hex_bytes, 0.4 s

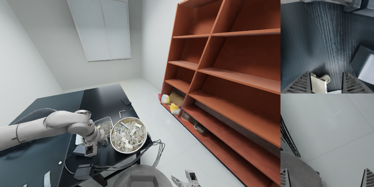R 307 852 151, 2 87 50, 100 -2 -1, 119. L -278 621 276, -6 98 17, -96 -1 -28, 51. Base. Camera 675, 0 54 84, 100 0 0

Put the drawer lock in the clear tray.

80080080080080080002475F7B882A7F19B5769919800800800
